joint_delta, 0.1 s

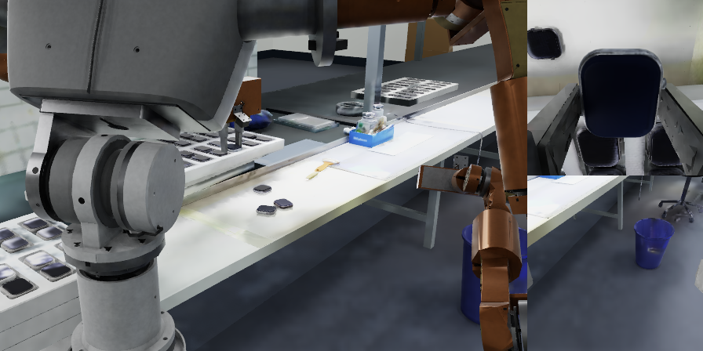R joints 98 -89 -63 -118 25 31 -7, 420 -459 100, 93 -1 -37, -2 -100 -4, 84. L joints -3 93 -36 -79 -54 112 38, 441 43 142, 0 0 -100, -87 49 0, 36. Camera -713 -335 500, 91 24 -34, 25 -97 0

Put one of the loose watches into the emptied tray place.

L468488484592505466547489
